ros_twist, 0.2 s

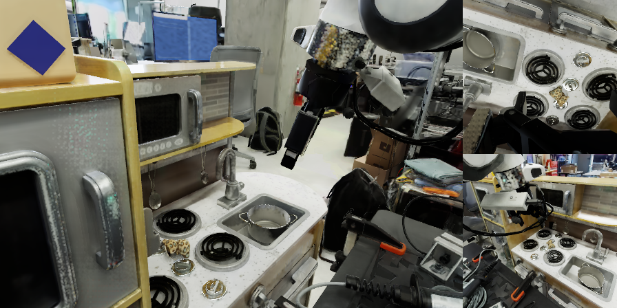R 460 -34 299, 27 -2 -96, -31 95 -11, 84. Camera 227 396 482, 62 -70 -36, -74 -67 4

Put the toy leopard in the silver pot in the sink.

twist: {linear: {x: 0.084, y: 0.036, z: -0.097}, angular: {x: -0.04, y: -0.11, z: 0.20}}
gripper: {position: 0.084}
